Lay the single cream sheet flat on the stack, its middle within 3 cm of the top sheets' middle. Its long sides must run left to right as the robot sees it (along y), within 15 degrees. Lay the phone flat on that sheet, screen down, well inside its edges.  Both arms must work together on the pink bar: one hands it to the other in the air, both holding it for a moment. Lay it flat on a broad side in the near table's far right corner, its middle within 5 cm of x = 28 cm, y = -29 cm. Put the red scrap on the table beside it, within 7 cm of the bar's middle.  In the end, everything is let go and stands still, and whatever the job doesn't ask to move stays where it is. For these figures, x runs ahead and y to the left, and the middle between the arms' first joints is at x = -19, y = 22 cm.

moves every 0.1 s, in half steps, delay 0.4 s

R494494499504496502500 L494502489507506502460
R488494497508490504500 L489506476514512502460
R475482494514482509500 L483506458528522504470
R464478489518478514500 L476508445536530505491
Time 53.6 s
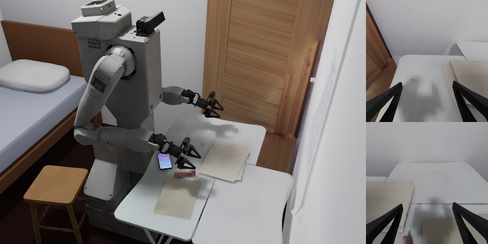C535 R517790580589534468467499406089e368782637 L557789694589533469467500406089e405781744

R459466488521474514500 L475506436542536506500
R456464491524468515500 L476508438544536505500
R454464489525468516500 L476506435545536504500
R453464488525468516500 L478504437545536504500
R456462491526466515500e468462371 L480504437545538504500
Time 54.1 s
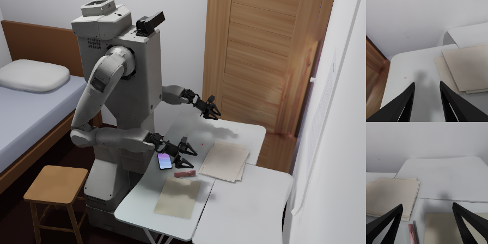C535 R512785580590542486480511403089e365781629 L552792685581545462451516414044e412782753

R456464488525466516500e456438345 L483502438545538504500
R449464488529462518500e446406315 L485500436545534504500e507538382
R438460487534458522500e439372293 L467514422548536511500e503540365
R432454483536454525500e441342279 L455522406558544514500e543536378
R426446485540450527500e448318271 L458516401565548514500e591530399
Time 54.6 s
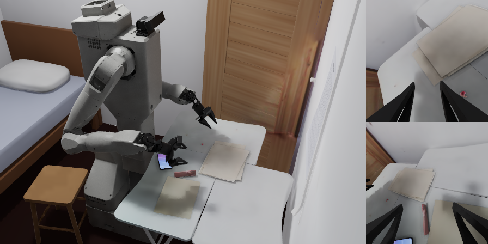C535 R502775579584550521504532405089e360776607 L544795669564565460426540447045e434783766

R428442484540450527500e458310281 L460514397570552513500e624522409
R430440483540450527500e471304292 L462512396571556512500e636516405
R439444486538454524500e481312312 L462512396560564513500e617512407
R448448487534460522500e489322333 L462510396548572514500e600508407
R462456489526468518500e497342360 L464506399535574516500e587502417
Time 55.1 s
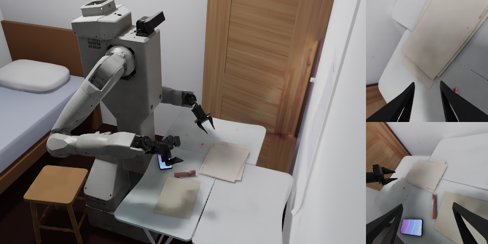C535 R495770578574552543518546413089e352762583 L538797657552578465415547478045e441788751

R472466493521476514500e500368387 L471506409522568516500e584496432
R482478496513484510500e503396415 L479504418514558515500
R489490496506490508500e505426444 L478508431512554513500
R493504498502494506500e504458469 L477510432512554513500
R496508498 L474508429512554516500e583476450
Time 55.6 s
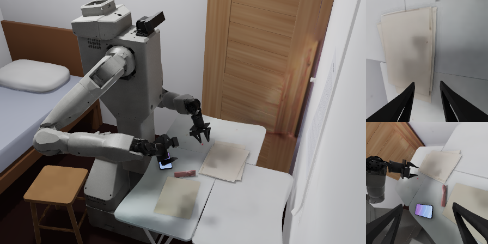C535 R487764577560550562528560425089e348743563 L528801636526593473414535537045e460790736

R499504498 L475506426512552516500e590470447
R499504498 L479506428514556515500e593464440
R498504497 L483506428512556513500
L481504424511556514500
L476502428508548514500e589446435
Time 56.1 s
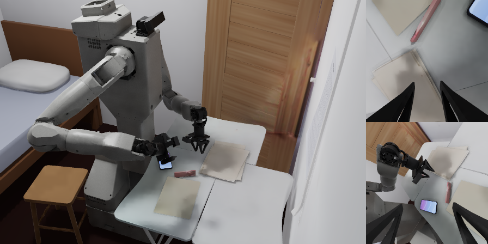C535 R485762576555549568531564429089e348730552 L519804618499597476439518577045e478786723

Re500488493 L484502442510544510500e587442442
Re500488493 L500502460509534506500e572448453
L503500468505524504500e556456461
L506494478503512500500
L504498492
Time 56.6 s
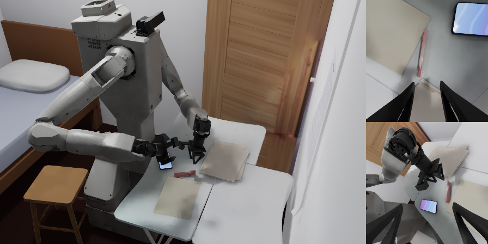C535 R485762576554549568530565430089e348730552 L511806602478597490477504597045e496778710

L497504500
L496506501
L496504501
L497504500
hold
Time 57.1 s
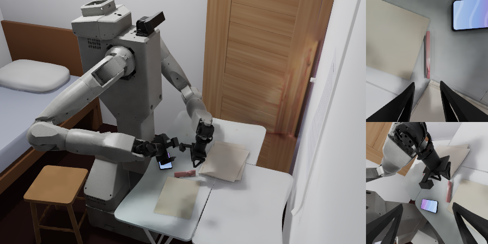C535 R485763576554549569530565430089e348729552 L512806597474597496490501599045e506770704

hold
hold
hold
hold
L493518500
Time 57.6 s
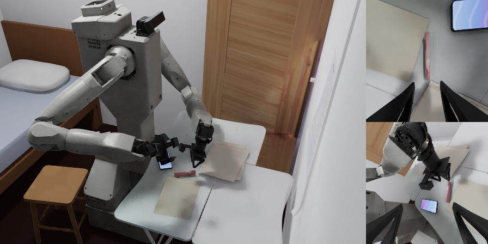C535 R485763576554549569530565430089e348729551 L512806597474597497490500600045e506770704

L487536500
L481558502500498500500e515494516
L478568501e522490519
L498550507
L514534502499494498500
L507516500
L501506502e515490504
Le518490504
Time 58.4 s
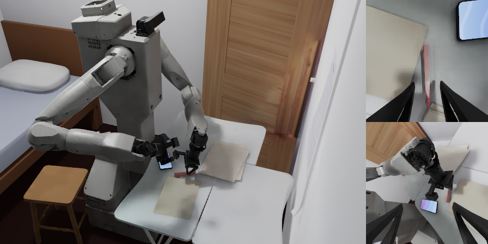C535 R485762576554549569530565430089e348729551 L505819597473596498492500600045e506770705

L511496502
L514494499
L510496500
L504498499
hold
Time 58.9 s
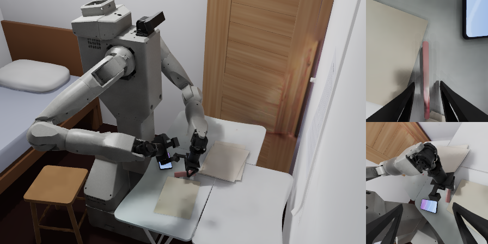C535 R485763576554549569530565430089e348729551 L505822597473596497491500600045e507770706

R501500502500500500475 L501500502500500497460
R500500500500500500475 L500500500500500500460
R500500500500500500488 L503500500500500500471
L499500498500500500491
L499500498500500500493
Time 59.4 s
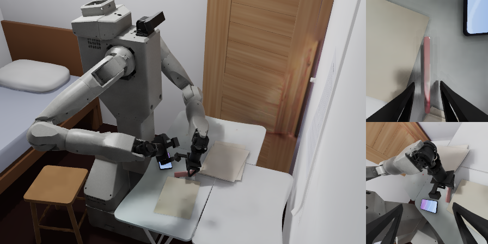C535 R485763576554549568530565430083e348729551 L506822597474596497490501599037e508769706

L499500498500502500493
L500500500500500500493
R506504508 L501482502
R512510516 L501466502
R524520532 L510448507488502494493e540476533
R534524539 L524438515474502489493e551472562
R543528550 L548436537466502481493
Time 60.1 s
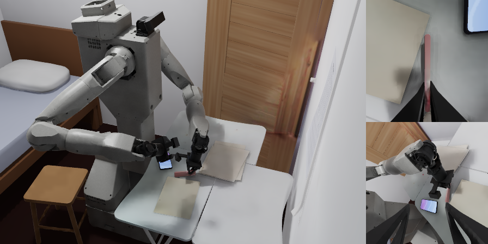C535 R485763576554549568530565430063e349729551 L507822597474597497489501599008e509769707

R550528557e555484454 L555442546459500478493
R554528559e566478445 L547446552455502476493
R556532561 L538448551456502478493
R543516538e553496468 L524468539472502486493
R547522542e551518482 L527466540470502487493
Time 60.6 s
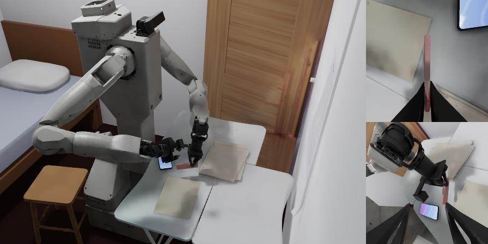C535 R493772587555548568528566431063e356731547 L513806600485595474492525596008e516765721

R549530546 L534450535460502483493
R552524543e549558508 L530448543461502482493
R552524546e546564515 L533466548471500484493
R541520542e540550513 L520482533480502490493
R536510528e533534508 L510484520485502494493
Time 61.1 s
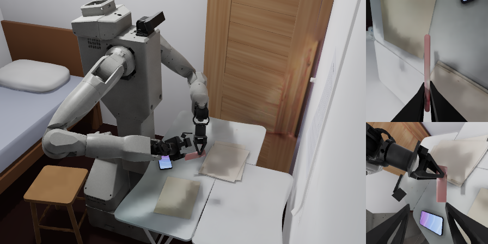C535 R499779598553549569529566431063e366731541 L520794606497584445500555584008e517764743

R524496509 L500492507493502498493
R513492498 L498498504
R503498498
hold
hold
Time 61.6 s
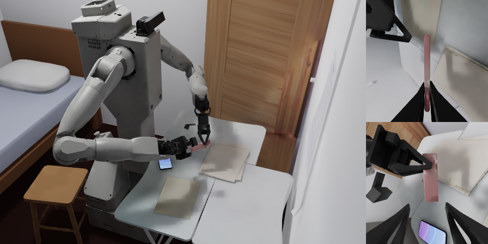C535 R507784606553549569530566431063e374740543 L527786614505569428507572570008e514761760

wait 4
R513508508499498498500
R525518516
R536522528499498496500
R539524536e540544517
R534518532e537530510
R530508523
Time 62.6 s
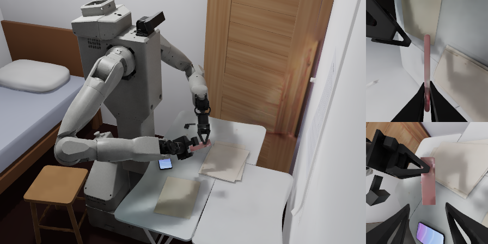C535 R509785606554549568531564430063e375741543 L527786614504569428507572569008e514761761

R519498508
R508500504
R499504506
R498504504
R498504504
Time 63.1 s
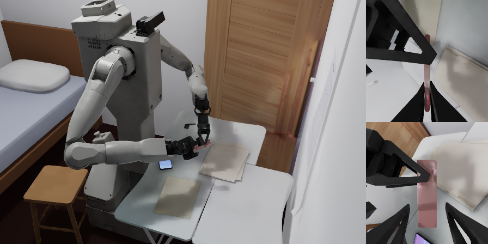C535 R516789613554549568532563430063e382750547 L527786614504569428507572569008e514761761

R498502501
R498502501
R498502501500498500460
R498502501500498500460
R500500500500498500460
R502498499500500500468
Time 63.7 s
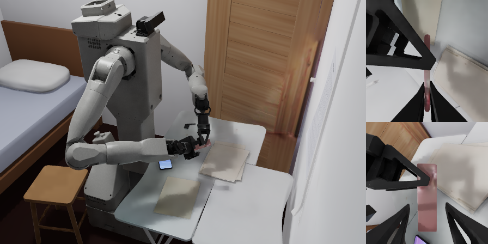C535 R517789613555548568532563430063e383751547 L527786614504569428507572569008e514761761

R502500499500500500469
R500500500500500500469
hold
hold
hold
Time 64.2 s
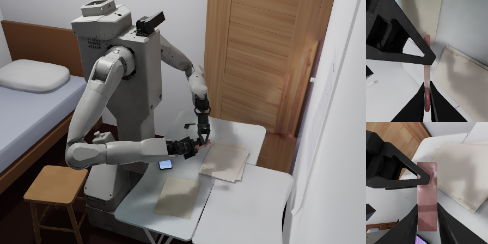C535 R516790613554548569533564430031e383751547 L527786614504569428507572569008e514761761

hold
hold
hold
L500500500500500500528
L500500500500500500528
L500500500500500500522
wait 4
L498490511
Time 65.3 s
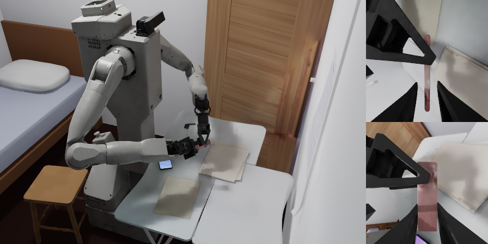C535 R516790613554548569533564430031e383751547 L527786614504569428507572569035e514761761

L500480523
R494506482496502501490 L504466549
R488512461491504502490e490462473 L511462572
R477522422484508505490e479436458 L519472596512494506500
R468530391478510507490 L527486610523490510500
R461538374474512509490 L534492612524490512500
R455544374473514510490 L536494611524490512500
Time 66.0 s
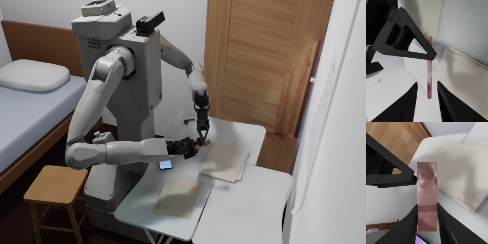C535 R516790612554549568532563429031e382749546 L526780619504568427508573568035e514758766

R453544375471514512490 L540496613524490512500
R453542375472512513490 L539496611524490512500e488452564
R455540374474512512490 L539498611524490512500e486452561
R458540371473514510490e487430480 L533502610524490515500
R457540372473514510490e491438482 L528506614526490515500
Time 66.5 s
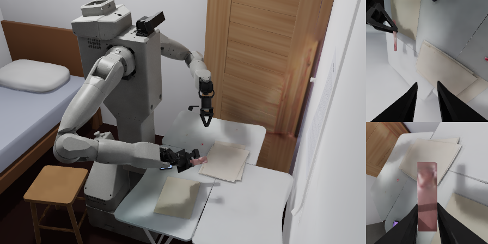C535 R509798585558564551521549415031e376731537 L531777645500581441496559581035e514746783

R453542378474512509490 L537498612524490512500
R447548380474512512490 L544492612523490510500
R452542373471512512490 L543496613524490512500
R461534374474512509490 L540496613524490512500
R462530376474512509490 L539496611524488512500
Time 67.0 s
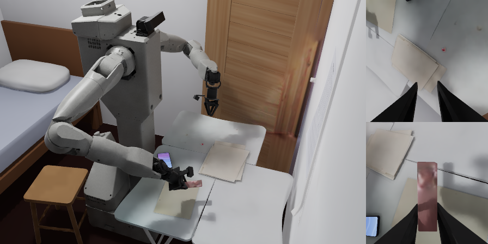C535 R501806554558577528507529405031e374714531 L538776672492591459483539590035e511733798

R469530396478510507490 L540494610524488512500e481460532
R474530419482508506490e487526510 L539492606524490512500
R486534455490506503490 L530498590518492511500
R492540486 L522502576514492509500
R495536504 L516500555512494506500
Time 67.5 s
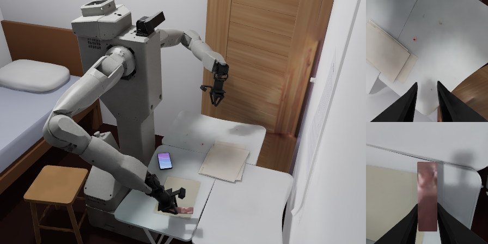C535 R490816523552585503494507400031e374705528 L546775699483596478473517595035e507721808

R504518502 L513498540509496506500
R508504497 L507498520
R502504499 L505500506
hold
hold
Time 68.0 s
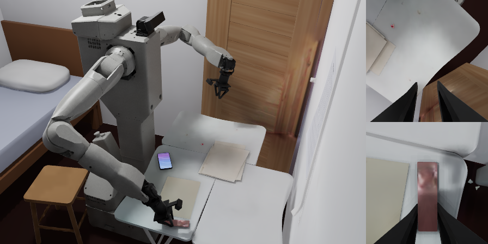C535 R486825515549587496491500400031e371714531 L553774718477597490467501594035e504714812

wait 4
R500500500500500500524
R500500500500500500524
R500500500502500499521
R501500504
hold
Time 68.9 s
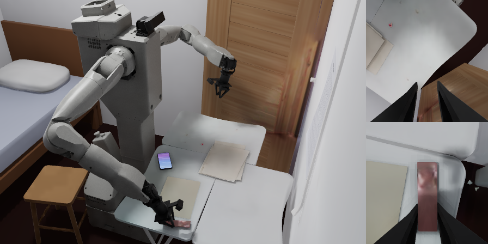C535 R487825515550586495491500400032e372716532 L553774719476597491466500594035e504714813

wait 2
R500480500
R500460500
R502452519494488505500
R506452535489478506500
R509470546485462506500
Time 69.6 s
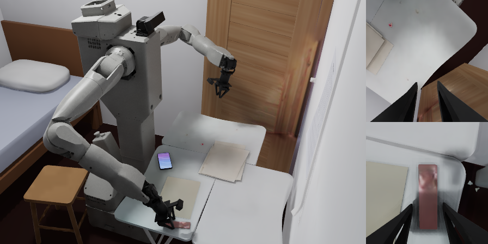C535 R487824515551586496491501400053e372714531 L553774719476597491466500594035e504714813

R503490540480448510500
R504500539480448510500
R511496544482450509500
R518490551480450507500
R523490550480450507500
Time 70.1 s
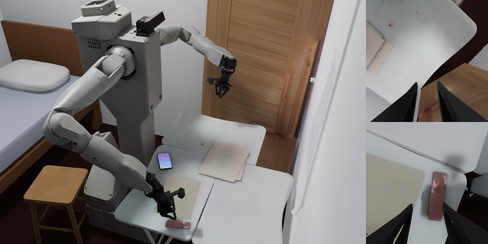C535 R488816521548588498511492401053e376702527 L553774719476597491466500594035e504714813

R522492553482448506500
R524490552482450506500
R524490552479450506500
R527488552481448504500
R524490555482448506500
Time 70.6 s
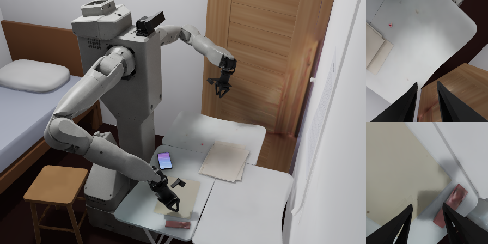C535 R488817532537593502557479420053e375709529 L553774719476597491466500594035e504714813

R524490552482448506500
R525488554482448506500
R525490554484448505500
R525490556490446503500
R522492556494444505500
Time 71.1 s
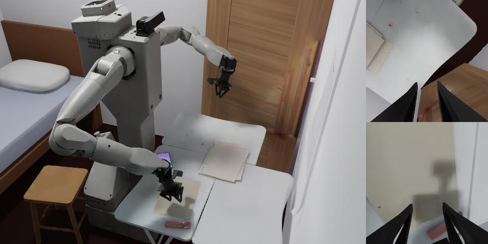C535 R490818545528596500588475460053e378717530 L553774719476597491466500594035e504714813

R518494551495444506500
R520494553494444505500
R520494553494444505500
R518494557495444506500
R519492556495446506500
